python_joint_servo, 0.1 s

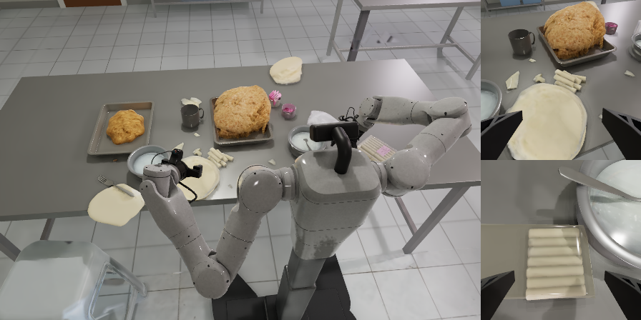R joints 22 -34 -52 -89 47 2 54, 410 -234 69, -4 44 -90, 100 7 -1, 90. L joints 130 -63 -167 -127 -15 50 -82, 257 423 237, 76 -30 -58, -36 -93 1, 90. Camera -529 318 1125, 66 -7 -75, -11 -99 0
right.servo_j([0.387, -0.596, -0.902, -1.560, 0.813, 0.040, 0.938])
right.gripper.move(0.090)
left.servo_j([2.267, -1.103, -2.913, -2.223, -0.267, 0.869, -1.429])
left.gripper.move(0.090)

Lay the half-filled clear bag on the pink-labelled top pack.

right.servo_j([0.375, -0.607, -0.904, -1.546, 0.799, 0.004, 0.946])
